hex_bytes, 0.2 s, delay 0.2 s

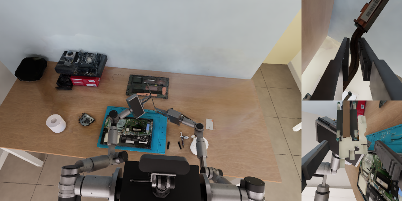R 52 1113 653, -87 12 47, 21 97 14, 57. L 0 1112 770, 77 2 64, -32 -86 41, 10. Camera 1277, 0 83 55, 100 0 0

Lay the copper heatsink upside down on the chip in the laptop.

7EC7F7818800800800642800800800800800800FFF
